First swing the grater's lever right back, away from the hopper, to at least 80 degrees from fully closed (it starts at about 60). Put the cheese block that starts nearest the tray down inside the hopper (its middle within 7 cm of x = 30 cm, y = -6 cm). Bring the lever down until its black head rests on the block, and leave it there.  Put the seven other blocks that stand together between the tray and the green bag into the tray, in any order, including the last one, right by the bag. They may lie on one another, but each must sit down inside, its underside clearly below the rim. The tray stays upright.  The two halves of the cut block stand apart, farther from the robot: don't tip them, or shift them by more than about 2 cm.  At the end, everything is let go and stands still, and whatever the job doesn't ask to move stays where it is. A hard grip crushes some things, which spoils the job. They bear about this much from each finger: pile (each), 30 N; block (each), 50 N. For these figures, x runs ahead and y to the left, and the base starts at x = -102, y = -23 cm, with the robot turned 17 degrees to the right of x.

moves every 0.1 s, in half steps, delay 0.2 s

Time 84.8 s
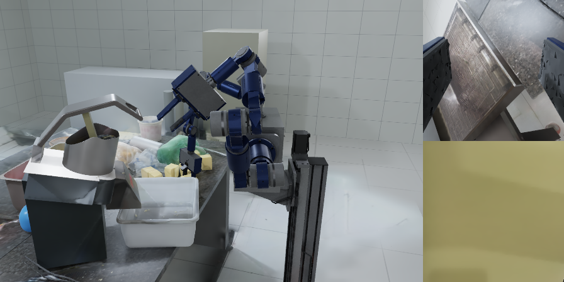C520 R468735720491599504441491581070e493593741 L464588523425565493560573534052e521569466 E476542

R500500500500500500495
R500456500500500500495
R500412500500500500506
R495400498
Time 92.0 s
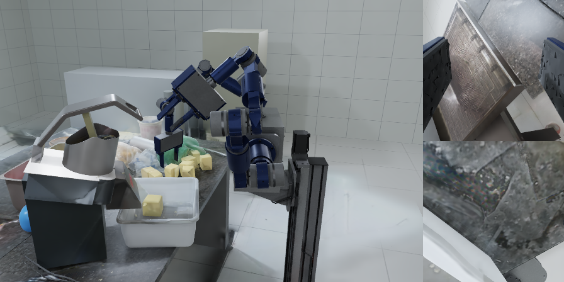C520 R445700708494598520579492561085e494578725 L464588523425565493560573534052e521569466 E476542

R540546628505560509500e525524568
R550546621504558507500e527524565
R553542605503552505500e526524558
R552538590505546504500e526522550
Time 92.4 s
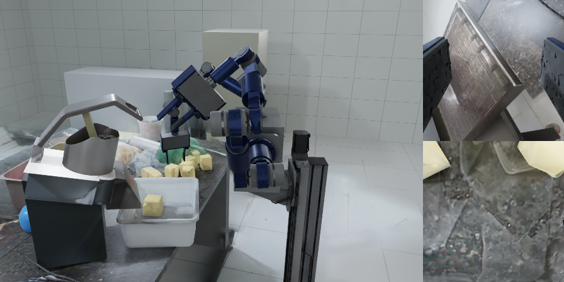C520 R453710736499597525598497519086e498582739 L464588523425565493560573534052e521569466 E476542

R547532572505536504500e521520541
R538524550502526504500e518514529
R523514526501516502500e510508515
R507506510e503504505
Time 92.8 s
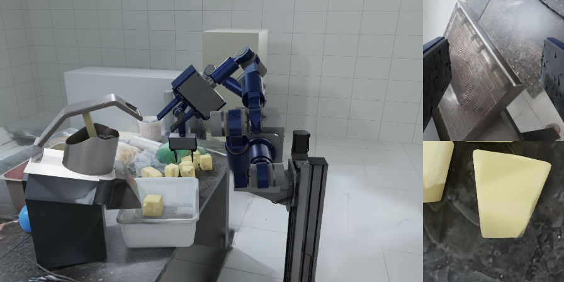C520 R463716752503596528599500490085e503586748 L464588523425565493560573534052e521569466 E476542

hold
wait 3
R502512495
R504524491500498500500
R504526491
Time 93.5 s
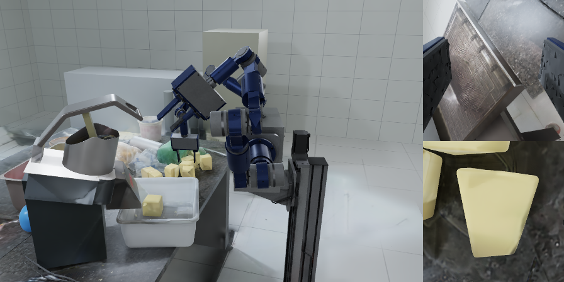C520 R464718753504596528599500487086e503587749 L464588523425565493560573534052e521569466 E476542

R504526491
R504526491500498500500
R504526491
R503520494
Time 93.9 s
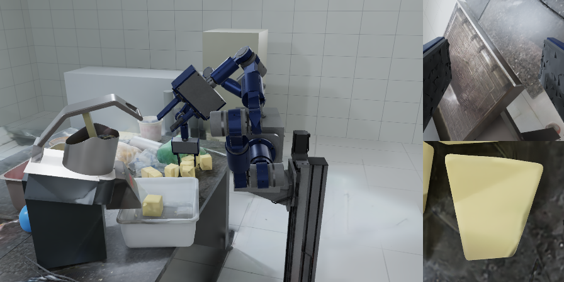C520 R465724751503596528599500488086e500590747 L464588523425565493560573534052e521569466 E476542

R500522500
R501526506
R502528508
R502528508
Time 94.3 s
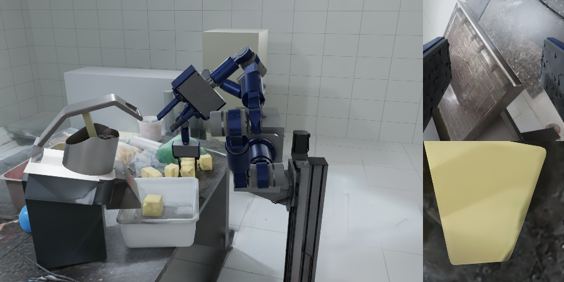C520 R466729750503596527599500489086e497593746 L464588523425565493560573534052e521569466 E476542

R502526508
R501526506
R501522506
R502512504502498499495
